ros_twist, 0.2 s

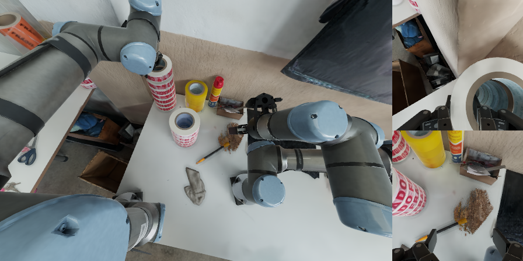R 249 -247 270, 34 0 -94, 0 -100 0, 87. L 573 123 293, 26 23 -94, 64 -77 -1, 36. Camera 77 7 751, 37 -12 -92, -15 -99 7

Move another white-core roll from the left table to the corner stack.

right_twist: {linear: {x: 0.000, y: 0.000, z: 0.000}, angular: {x: 0.00, y: 0.00, z: 0.00}}
right_gripper: {position: 0.087}
left_twist: {linear: {x: 0.000, y: -0.001, z: -0.027}, angular: {x: 0.00, y: 0.00, z: 0.00}}
left_gripper: {position: 0.000}
